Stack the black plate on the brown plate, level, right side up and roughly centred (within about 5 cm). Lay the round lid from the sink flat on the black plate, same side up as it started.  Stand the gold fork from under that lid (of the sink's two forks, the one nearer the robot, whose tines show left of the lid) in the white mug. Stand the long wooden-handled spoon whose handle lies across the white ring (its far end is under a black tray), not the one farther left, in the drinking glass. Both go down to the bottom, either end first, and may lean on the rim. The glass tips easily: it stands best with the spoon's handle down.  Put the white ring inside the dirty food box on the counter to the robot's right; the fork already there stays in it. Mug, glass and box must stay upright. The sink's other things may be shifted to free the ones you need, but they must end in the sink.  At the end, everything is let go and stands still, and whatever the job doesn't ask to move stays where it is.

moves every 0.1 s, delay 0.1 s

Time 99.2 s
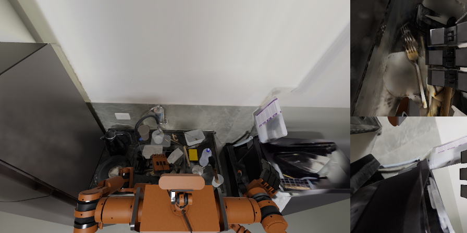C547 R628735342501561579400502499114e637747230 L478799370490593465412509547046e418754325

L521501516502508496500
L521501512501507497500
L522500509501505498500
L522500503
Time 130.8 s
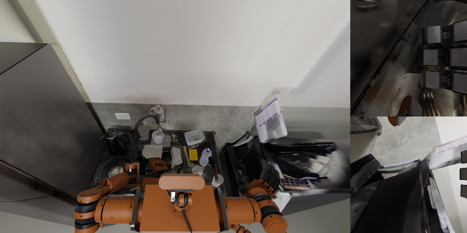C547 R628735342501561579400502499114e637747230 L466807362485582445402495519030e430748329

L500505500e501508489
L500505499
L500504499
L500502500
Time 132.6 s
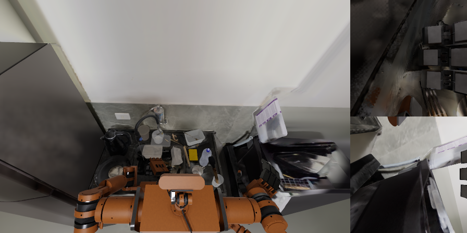C547 R628735342501561579400502499114e637747230 L466809362479582447405495530030e425752325

hold
L500500501500502500500
L500500501500503500500
L499500501500504500500
L499500501500505499500
L499500501500505499500
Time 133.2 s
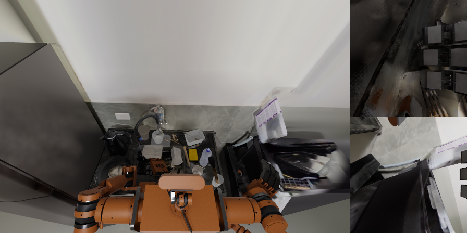C547 R628735342501561579400502499114e637747230 L466809362476582448407495535030e424752326

L500500502500504500500
hold
Le498503496
Le498503496
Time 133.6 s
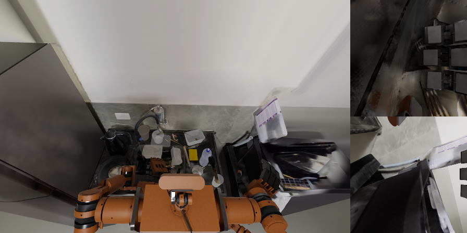C547 R628735342501561579400502499114e637747230 L466809362474582449408495539030e422752326

hold
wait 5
L499500500
L499500501500502500500
L499500502500504500500
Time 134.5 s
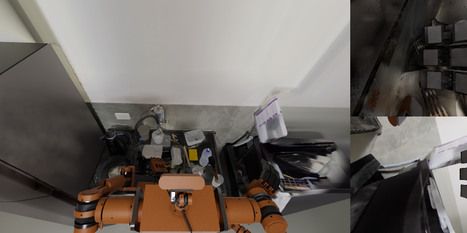C547 R628735342501561579400502499114e637747230 L466809362474582449408495540030e421753326

L498499502501504500500
L498500502500503500500
L499500502500503500500
hold
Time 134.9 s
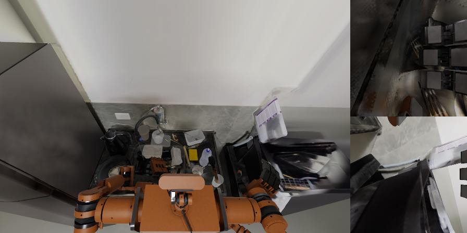C547 R628735342501561579400502499114e637747230 L465809363472583451410496544030e419753326

hold
hold
hold
L499500501500501500500
L499500502500502501500
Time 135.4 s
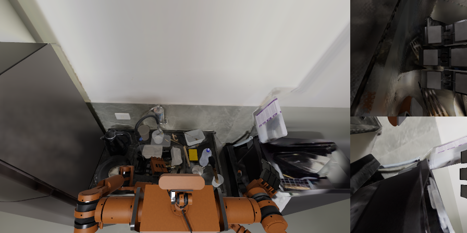C547 R628735342501561579400502499114e637747230 L465809363472583451411496545030e418753327

L499500502500503501500
L499501502499503500500
L499501503499503500500
L499500503500503500500
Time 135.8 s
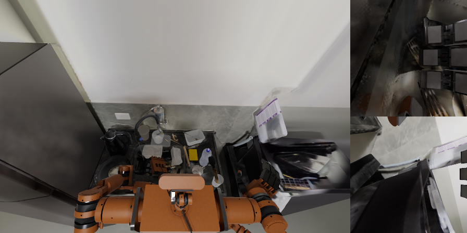C547 R628735342501561579400502499114e637747230 L465809364469582452413495549030e416752327

L500499502
L500498501
L500497501
L500496501
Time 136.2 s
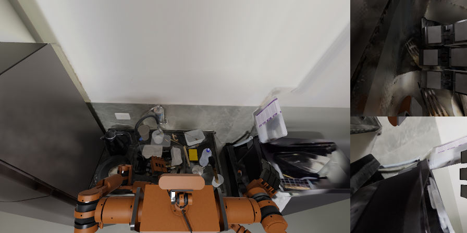C547 R628735342501561579400502499114e637747230 L465809365468582452414495550030e415752328

L501494501e499502498
L502492502e500502498
L503491503501499498500
L503492502
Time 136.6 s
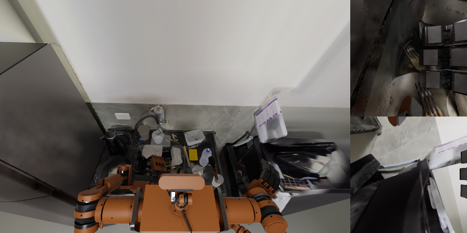C547 R628735342501561579400502499114e637747230 L465806365468582453414495550030e415752328

L502495501
hold
hold
hold
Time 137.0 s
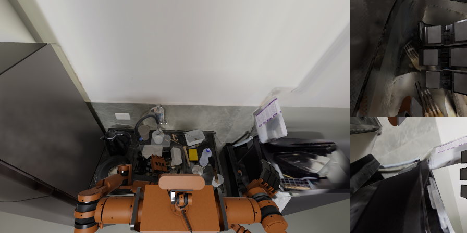C547 R628735342501561579400502499114e637747230 L466805365469582453413496550030e416752328

L506500502502498498500
L511501504503496496500
L516501505503495495500
L518502505504495495500
L518502505504495495500
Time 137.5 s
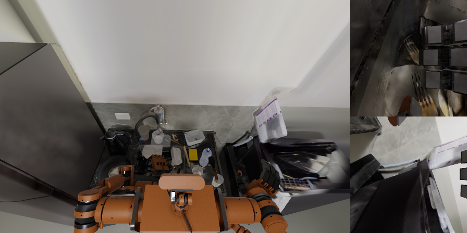C547 R628735342501561579400502499114e637747230 L470805367476586455410499544031e420752327

L515502504503496496500
L510504502502498498500
L504506500
L501506500
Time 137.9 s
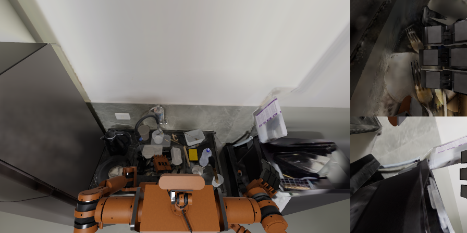C547 R628735342501561579400502499114e637747230 L476806369483589457408501540031e425753324

L501507500e500505491
L501506500e500506491
L500505500
L500503498500499500500
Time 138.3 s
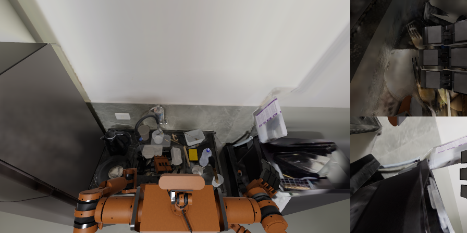C547 R628735342501561579400502499114e637747230 L476808369482589458408501540030e426754322

L501501497500498499500
L501501496500498499500
L501500496500498500500
L501500495500497500500
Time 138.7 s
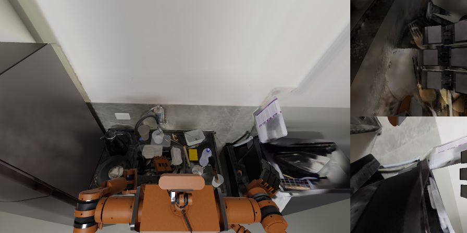C547 R628735342501561579400502499114e637747230 L476809368484589457407501537030e427755321

L501501495
L501501496500498500500
L501500497e505504491
L501500498e503504492
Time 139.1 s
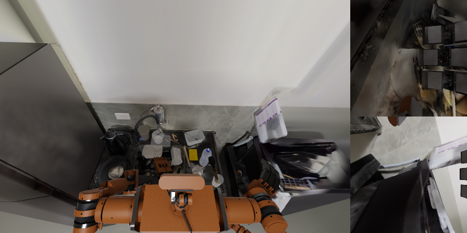C547 R628735342501561579400502499114e637747230 L477809366486589457406501534030e429755319

hold
hold
hold
L500498500
L500495500
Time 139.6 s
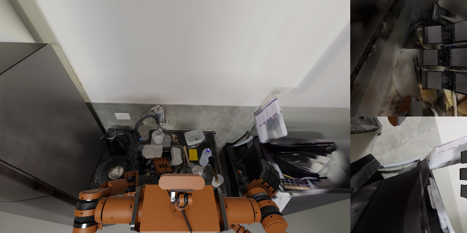C547 R628735342501561579400502499114e637747230 L477809366486589457406502534030e429756318

L501490500
L502487501500502499500
L503487502501504498500
L502487502502505498500
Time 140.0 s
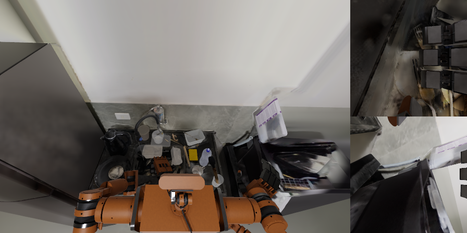C547 R628735342501561579400502499114e637747230 L478804366486589457407503537030e428755319

L501492501501503499500
L500498501
hold
hold
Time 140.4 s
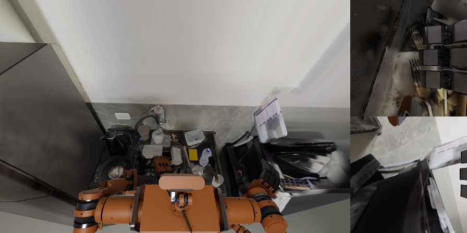C547 R628735342501561579400502499114e637747230 L478802366486590458408504539030e425755321

hold
L501499504502502499500e496499504
L506497514506508496500e485496512
L510495522511515492500e473492522
L511495523512520491500e463486530
L508498517510522491500e459480533
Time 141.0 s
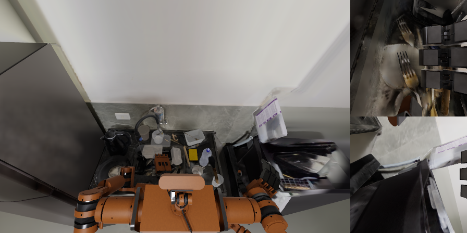C547 R628735342501561579400502499114e637747230 L482801372489595471416507553030e418752327

L503502508506522491500e458476531
L495506500503520494500e459474528
L491508495500516497500e468477521
L492505495499509498500e480485512
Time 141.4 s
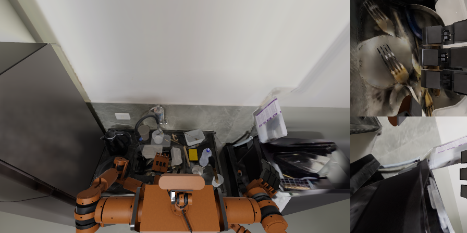C547 R628735342501561579400502499114e637747230 L482803374493598481439511578030e402743339

L496502498499503499500e492494505
hold
hold
hold
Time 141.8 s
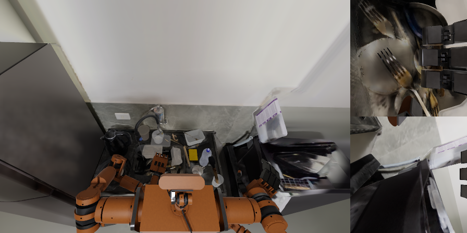C547 R628735342501561579400502499114e637747230 L481803373494598480441513580030e398741341

hold
L500503500
L500505500
L500508501
L500510501
L500509501
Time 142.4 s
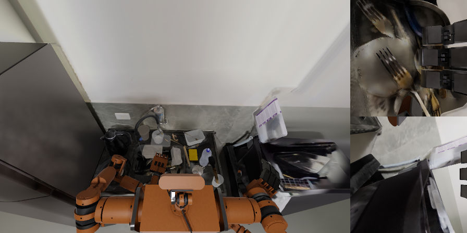C547 R628735342501561579400502499114e637747230 L481806374494598480441512580030e398741341

L500507500501500501500
L500504500
hold
hold
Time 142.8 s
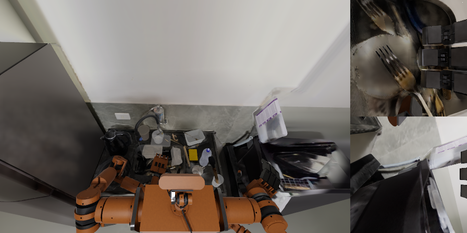C547 R628735342501561579400502499114e637747230 L481808374493598481441511580030e399742340

hold
L500501500
L501503499499499499500
L501505499499499499496
L501505499
L501505500
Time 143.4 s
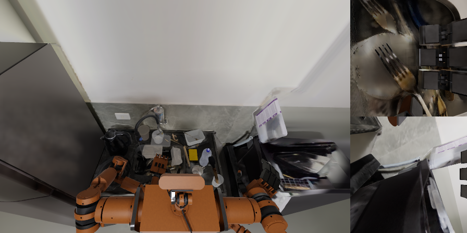C547 R628735342501561579400502499114e637747230 L481810374493598480440512579025e399743339

L502504501
L503503502500500500496
L504503502
L504502501
